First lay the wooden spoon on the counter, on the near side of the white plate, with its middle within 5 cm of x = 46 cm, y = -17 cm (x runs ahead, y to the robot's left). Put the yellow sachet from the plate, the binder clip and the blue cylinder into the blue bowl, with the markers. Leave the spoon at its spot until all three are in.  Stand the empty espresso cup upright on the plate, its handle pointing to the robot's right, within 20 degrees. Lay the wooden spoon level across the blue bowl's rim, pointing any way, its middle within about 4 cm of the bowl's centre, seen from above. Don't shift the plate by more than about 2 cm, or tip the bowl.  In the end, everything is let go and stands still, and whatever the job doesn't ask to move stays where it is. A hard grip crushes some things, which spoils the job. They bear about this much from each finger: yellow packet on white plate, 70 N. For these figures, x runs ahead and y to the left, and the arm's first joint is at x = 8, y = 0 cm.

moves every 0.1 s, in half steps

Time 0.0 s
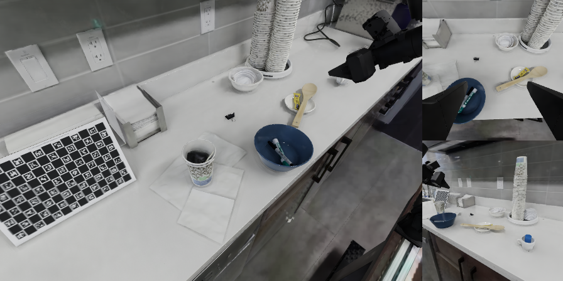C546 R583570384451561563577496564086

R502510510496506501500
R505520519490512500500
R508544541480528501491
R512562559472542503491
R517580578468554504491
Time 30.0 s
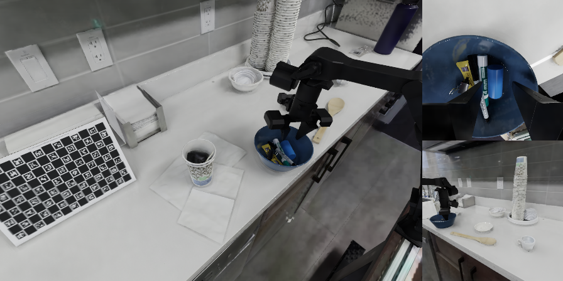C546 R566626373499600503599501516042

R511448512511504510500
R522436524513506513500
R550454556519510512506
R571480582523516509506
R588498600524520505507
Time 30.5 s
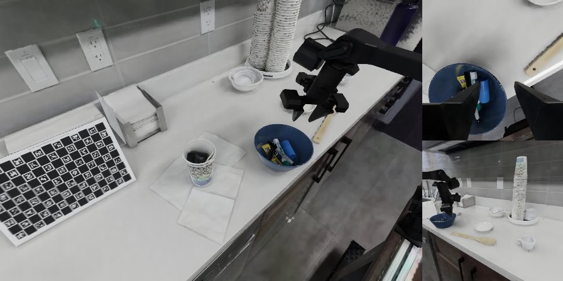C546 R576616386490598518599508508049

R591500604526520504500
R593500607527520502508
R593500607527520502505
R593498607526520498508
R593498605528518495500
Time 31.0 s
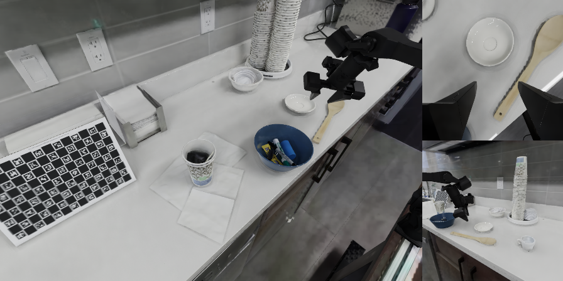C546 R600616412494591541599509492061

R595498607527516494508
R595500607527516494500
R593498607525516492507
R593496607524516490500
R595498605526514488508
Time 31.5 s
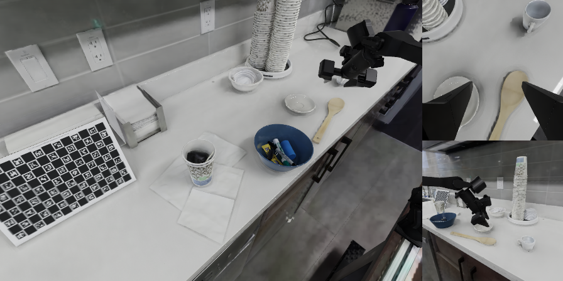C546 R624616439507580560598506481072

R595498605525514486505
R595496605523512484507
R595494605523512484500
R584494595519510485507
R576496585517510486500
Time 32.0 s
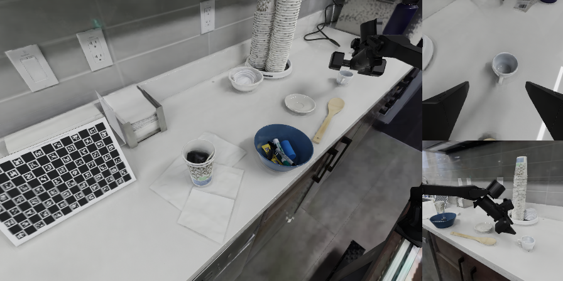C546 R647616464523565572596498472084

R553498559512506489500
R538498540508504492500
R517498519
R504498507
hold
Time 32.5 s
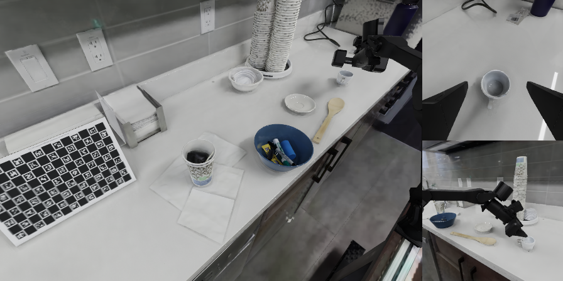C546 R653616471527560575595495470085

hold
hold
R504508509502500501500
R507520519
R509536531
R513544536502500500500
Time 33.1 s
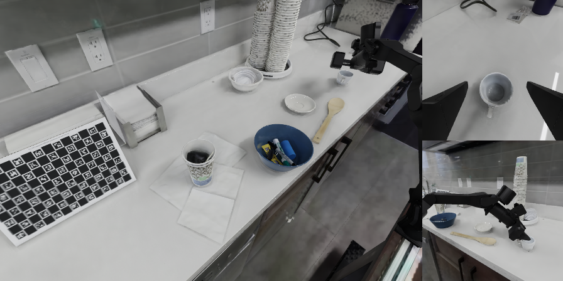C546 R655621475527560575595495469085

R508544527
R503538514
R501530506498500500500
R501528504
R499516502498500500466
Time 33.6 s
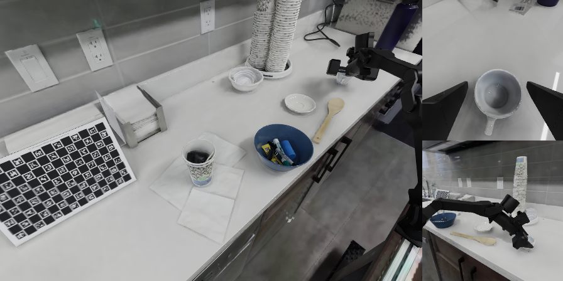C546 R655630478527560575595495469078

R500504502500500500466
R500500500500500500481
R500500500500500500494
R500500500500500500494
R500500500500500500494
R495486495500500500504
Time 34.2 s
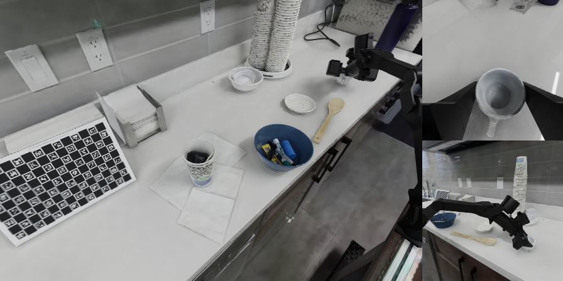C546 R655630478527560575595495469058

R488476493
R466452477502494500500
R450434465502490500500
R419454445498470499500
R402478433493452497500
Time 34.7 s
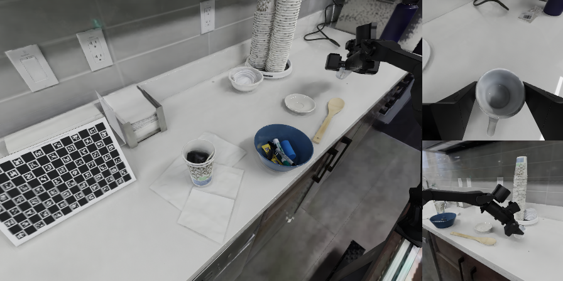C546 R643619470517561577598494482058

R388502426491440498500
R386504426493438497500
R385506425498438499500
R387506422500436498500
R385508423500436500500
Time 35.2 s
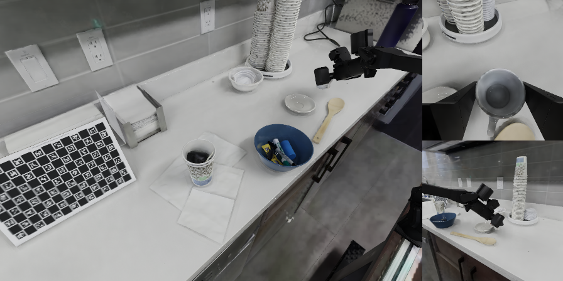C546 R614620452475564573593495536058

R387506422502436500500
R397504428504442501500
R407502436507446503500
R438502455505462503500
R458502471502476501500
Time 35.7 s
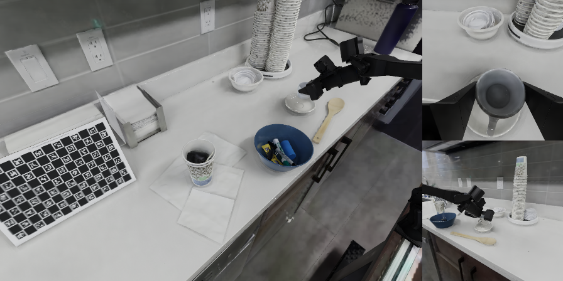C546 R591620438444560557569495572058

R483500490502490500500
R493498496
hold
hold
hold
R502518500
